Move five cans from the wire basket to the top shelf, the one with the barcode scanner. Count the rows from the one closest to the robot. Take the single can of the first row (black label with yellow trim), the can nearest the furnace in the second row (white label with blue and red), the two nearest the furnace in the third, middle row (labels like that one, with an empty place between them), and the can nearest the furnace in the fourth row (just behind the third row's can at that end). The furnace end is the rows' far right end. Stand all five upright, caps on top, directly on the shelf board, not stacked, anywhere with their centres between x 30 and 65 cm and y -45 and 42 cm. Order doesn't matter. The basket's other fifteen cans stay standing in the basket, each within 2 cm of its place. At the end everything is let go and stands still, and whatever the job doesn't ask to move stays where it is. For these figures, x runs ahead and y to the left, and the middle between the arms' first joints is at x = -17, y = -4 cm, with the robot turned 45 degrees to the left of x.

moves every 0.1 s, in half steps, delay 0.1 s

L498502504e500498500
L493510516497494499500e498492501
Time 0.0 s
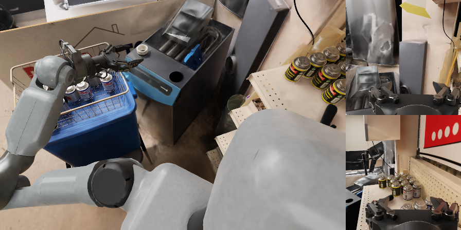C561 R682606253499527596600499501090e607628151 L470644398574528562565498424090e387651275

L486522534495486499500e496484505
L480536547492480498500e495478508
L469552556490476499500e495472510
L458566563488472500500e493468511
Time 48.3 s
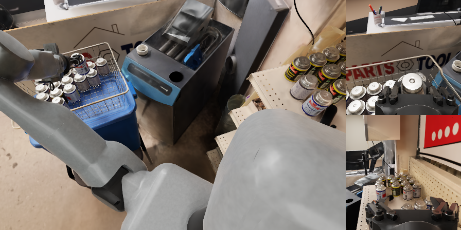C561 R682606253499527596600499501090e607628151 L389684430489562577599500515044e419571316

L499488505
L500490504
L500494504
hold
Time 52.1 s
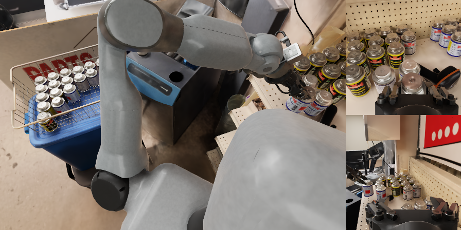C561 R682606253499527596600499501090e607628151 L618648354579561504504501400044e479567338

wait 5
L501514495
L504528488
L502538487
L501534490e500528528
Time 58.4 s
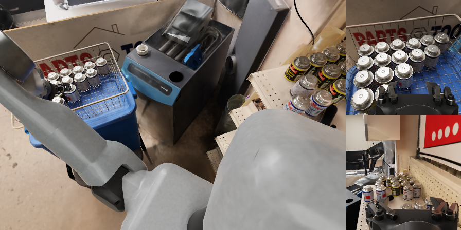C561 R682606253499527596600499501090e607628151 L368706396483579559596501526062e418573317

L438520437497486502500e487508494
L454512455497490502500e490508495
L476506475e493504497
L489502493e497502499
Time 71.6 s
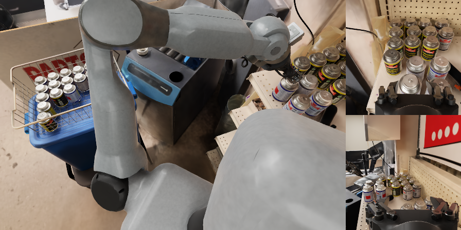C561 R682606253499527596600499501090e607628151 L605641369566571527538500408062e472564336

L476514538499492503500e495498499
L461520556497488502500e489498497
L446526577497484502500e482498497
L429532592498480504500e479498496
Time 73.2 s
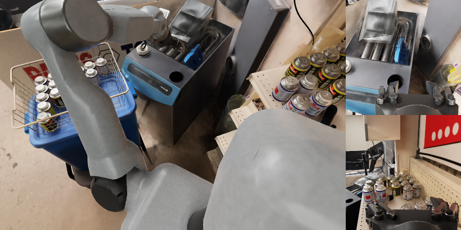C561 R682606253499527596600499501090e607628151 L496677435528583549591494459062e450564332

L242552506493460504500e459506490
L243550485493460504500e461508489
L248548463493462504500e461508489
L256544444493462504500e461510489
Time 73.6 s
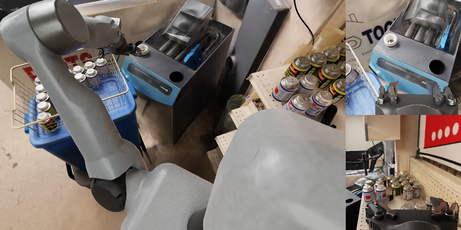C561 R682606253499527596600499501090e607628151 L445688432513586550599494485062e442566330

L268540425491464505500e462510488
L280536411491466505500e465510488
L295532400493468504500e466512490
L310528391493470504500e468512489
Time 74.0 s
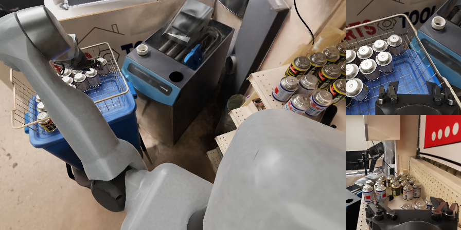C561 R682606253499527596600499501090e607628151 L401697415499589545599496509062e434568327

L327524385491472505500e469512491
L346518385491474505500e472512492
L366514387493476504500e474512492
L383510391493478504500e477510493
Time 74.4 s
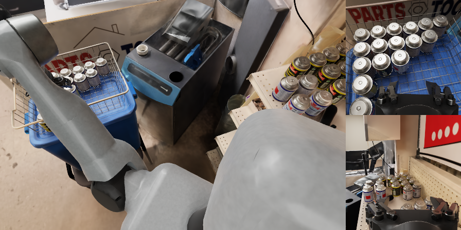C561 R682606253499527596600499501090e607628151 L370701391489592539596500528062e429570326

L398508398493482504500e480510494
L416504411496486505500e482508494
L432502422496488505500e485506495
L450500437497490502500e488506496
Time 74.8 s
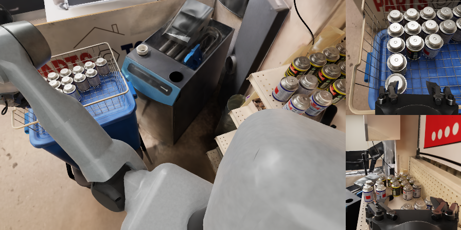C561 R682606253499527596600499501090e607628151 L353703372483593533592504538062e425572325

L466500455498492501500e491504496
L477498477e495502499
L490498492e497500499
L496498500
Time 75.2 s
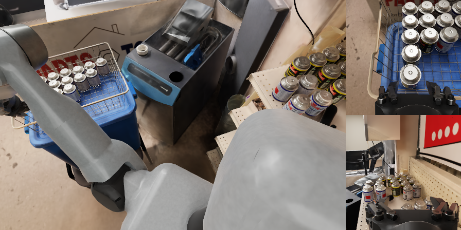C561 R682606253499527596600499501090e607628151 L349703365481593531591504541062e424573324

L498498504
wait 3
L495524510
L491548520
L491562520
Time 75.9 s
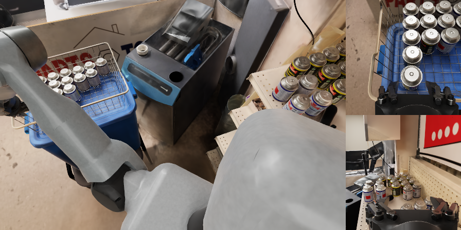C561 R682606253499527596600499501090e607628151 L348708367481593532591504541062e421576324

L489554521e456534485
L492532514e464518475
L498526515
L492526514
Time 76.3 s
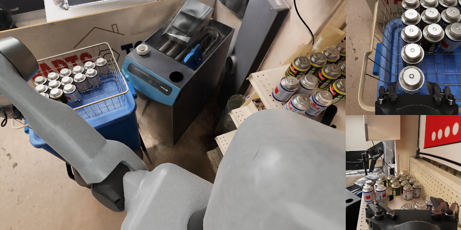C561 R682606253499527596600499501090e607628151 L346716370481593532591504541062e414582323

L495532510
L495518508e481512488
L496514505e481508484
L497514507
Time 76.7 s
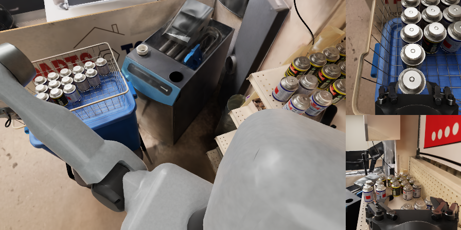C561 R682606253499527596600499501090e607628151 L345721371481593532591504541062e411585322

L498516504
L498514504
L498512504
L495514503
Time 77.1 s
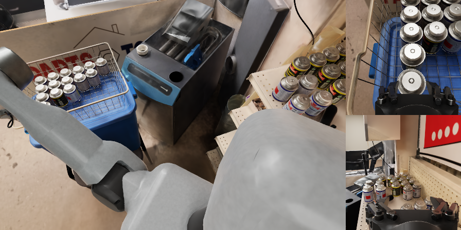C561 R682606253499527596600499501090e607628151 L345724372481593532591504541062e409587321

L496512505e486510488
L498506501498500501460e488504488
L499500503500500500460
L497498499500500500460
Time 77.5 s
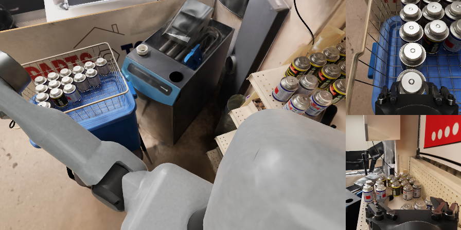C561 R682606253499527596600499501090e607628151 L345726372481593532591504541045e407588320

L498498501500500500460
L498498501500500500460
L498498501500500500460
hold
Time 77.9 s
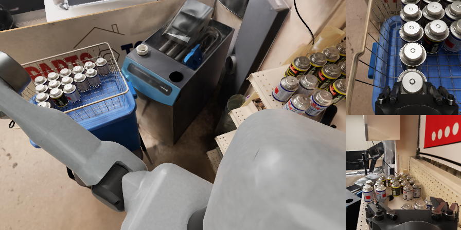C561 R682606253499527596600499501090e607628151 L345725372482593532591504541045e408588320

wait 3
L499482503
L499464505
L499438510
L500426512
L504418511
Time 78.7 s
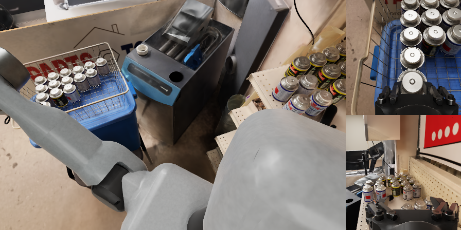C561 R682606253499527596600499501090e607628151 L345715374482593531591504541045e411582319

L506418510
L512418509504502502490
L515418510508504502490
L524420509513506502490e527448460
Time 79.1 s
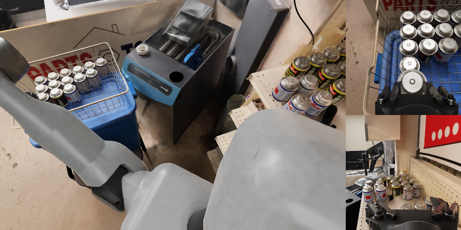C561 R682606253499527596600499501090e607628151 L347699376482592534592503540045e417572315

L528422508515506502490
L541428506514506501490
L549434503514508501490
L532462502507504500490
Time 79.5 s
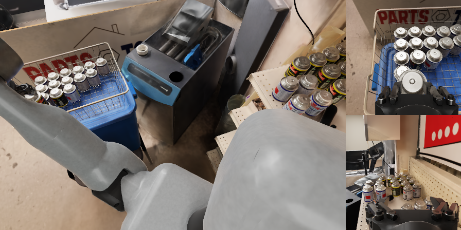C561 R682606253499527596600499501090e607628151 L354684378482588545593501536045e422564308

L512490497
hold
hold
hold
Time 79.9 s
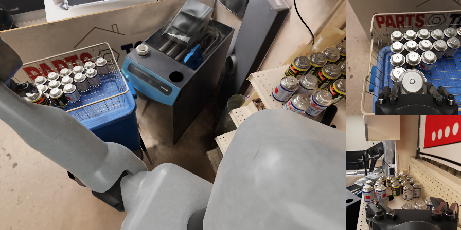C561 R682606253499527596600499501090e607628151 L355683377482588545593501536045e425561306

hold
L502496508501502502490e500500500
L511488522501506502490e504498502
L522478540502514503490e510496505
L535464561503520505490e516494511
L546454580503524505490e523492514
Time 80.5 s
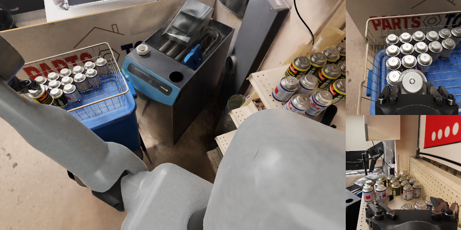C561 R682606253499527596600499501090e607628151 L360680384485587547596502528045e427560307

L562446595502530508490e528490518
L579440607503534510490e531490521
L601434617503538510490e538490524
L619432620502542511490e540490527
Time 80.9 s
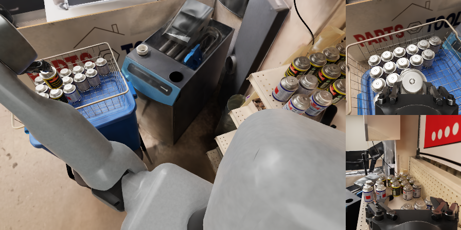C561 R682606253499527596600499501090e607628151 L376669404491586551600507505045e433559312

L638432624500548512490e545492531
L658434622500550512490e548494534
L678438617501552513490e552496536
L698442607499552514490e557498536
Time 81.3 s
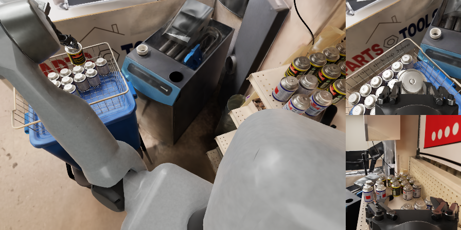C561 R682606253499527596600499501090e607628151 L407657427502586551594515470045e442558318

L716450594498554513490e559502539
L731458580497556511490e560506541
L741466562497556511490e561510543
L750474545497554511490e563514542
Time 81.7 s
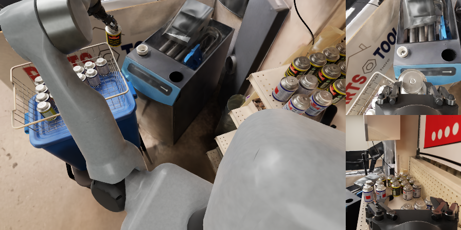C561 R682606253499527596600499501090e607628151 L452649443513588545574521436045e454559326

L754482526496554509490e564518541
L756488506496552505490e564522541
L749494487496550505490e563524539
L744498467495548503490e562528537
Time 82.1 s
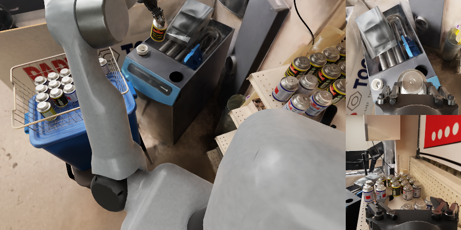C561 R682606253499527596600499501090e607628151 L502648444523591535544522413045e467563334

L738500452495546499490e561532535
L723502440493542497490e560534534
L707502429492540495490e558536530
L693500421491536494490e554538528
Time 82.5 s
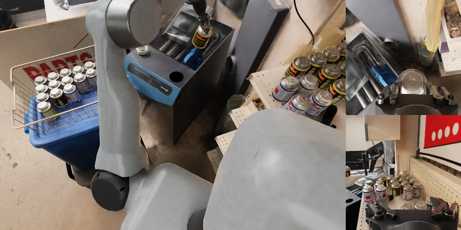C561 R682606253499527596600499501090e607628151 L547650431532592521515517403045e479569341

L675498418492532491490e551538526
L658496414491530489490e547538523
L638494414489526490490e545538520
L622492419489522490490e541538517
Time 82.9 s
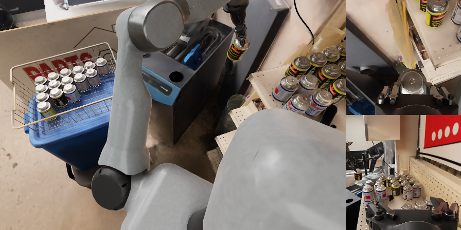C561 R682606253499527596600499501090e607628151 L580650413540592507494510401045e489577345

L607490426489518490490e537536515
L590488432489516490490e531532512
L574488441492514491490e527528510
L557488451492510491490e520522506
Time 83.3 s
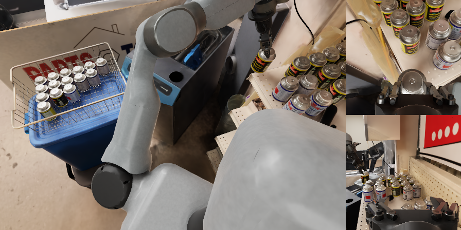C561 R682606253499527596600499501090e607628151 L598649399545589495482504402045e496584348

L544490461491506494490e516518504
L529490475495504496490e512514504
L518492487e507508503
L507492496e501502502
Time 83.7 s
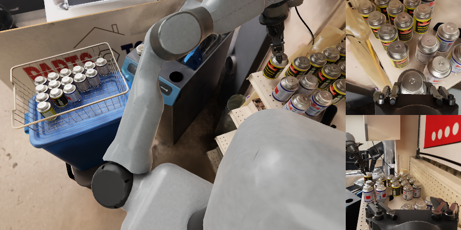C561 R682606253499527596600499501090e607628151 L605648393547588490478501402045e499587349

L500496500
L498496501
L498496501
L498496504
L498496504
L498496504
L499496503
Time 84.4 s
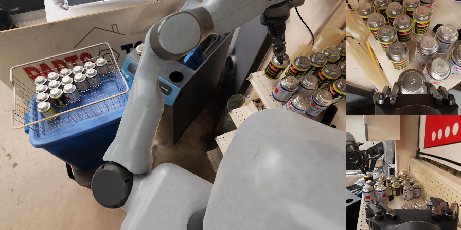C561 R682606253499527596600499501090e607628151 L605648393547588490479501402045e499587349

hold
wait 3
L501512495
L503522489
L502526485
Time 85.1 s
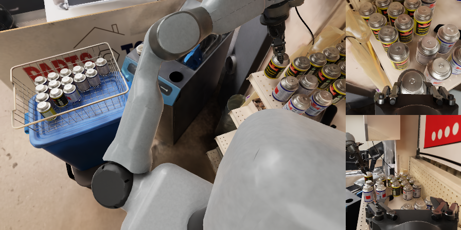C561 R682606253499527596600499501090e607628151 L605649393548587491479502402045e499587349

L503518489
L500516493
L501516497
L500520496e504494495
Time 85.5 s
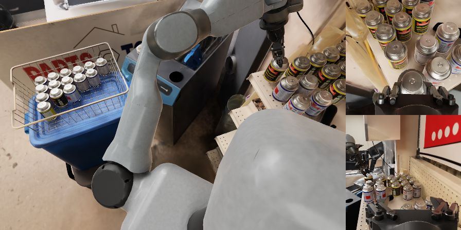C561 R682606253499527596600499501090e607628151 L606652391548588491479502402045e498587350

L500516496e508492493
L497516499
L502516499
L501514497
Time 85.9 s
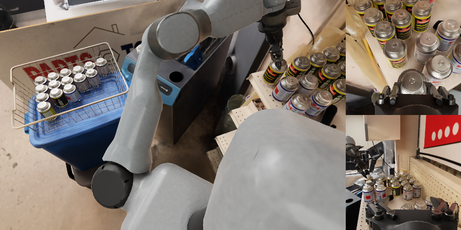C561 R682606253499527596600499501090e607628151 L606655391548587491479501402045e498586349

L501510497
L501506497
L499504498
L499504498
hold
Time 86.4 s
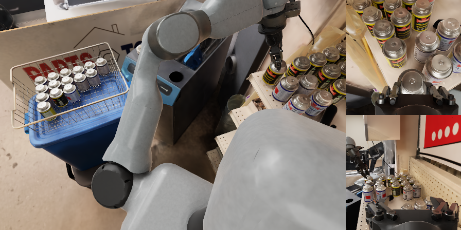C561 R682606253499527596600499501090e607628151 L606655391547588491479501402045e498587350

hold
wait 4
L500500500499500498518
L500500500499500498518
L500500500498500501517
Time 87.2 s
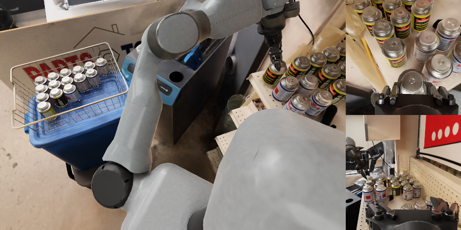C561 R682606253499527596600499501090e607628151 L606655391548587490479501402057e498587350

L502502499499502503506
L500504500
L498504501
hold
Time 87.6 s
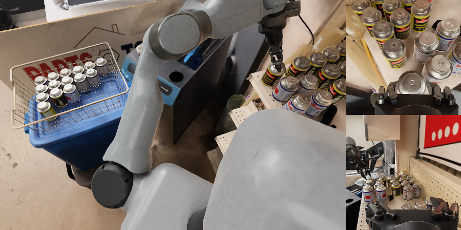C561 R682606253499527596600499501090e607628151 L606655391548587490478501402062e498587350

hold
L486476504500500496500
L471450506499500494500
L452426513497498483500
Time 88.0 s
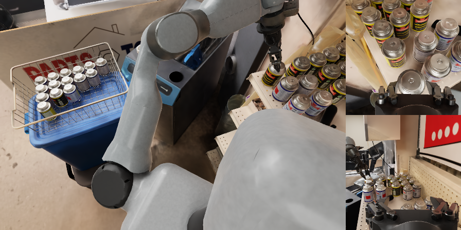C561 R682606253499527596600499501090e607628151 L603652392549586489479500402062e493585350

L442420512495500477500
L428422513493500474500e392472500
L430424507493502474500e400474493
L453460507499500487500
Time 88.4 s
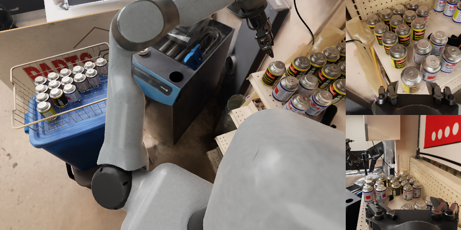C561 R682606253499527596600499501090e607628151 L590636395564575486479500402062e477581350

L484490500
L504502491
L502498496
hold
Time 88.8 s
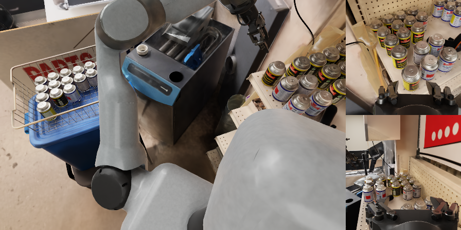C561 R682606253499527596600499501090e607628151 L588634395565575487479501402062e472580350

hold
hold
hold
hold
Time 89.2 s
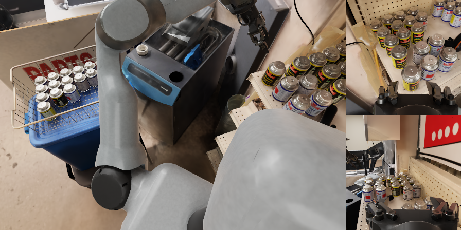C561 R682606253499527596600499501090e607628151 L588634395565575487479501402062e472580350

hold
hold
hold
hold
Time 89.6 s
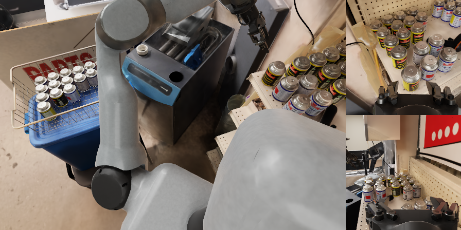C561 R682606253499527596600499501090e607628151 L588634395565575487479501402062e472580350

hold
hold
hold
hold
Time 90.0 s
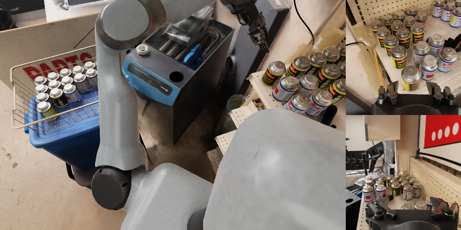C561 R682606253499527596600499501090e607628151 L588634395565575487479501402062e472580350

done
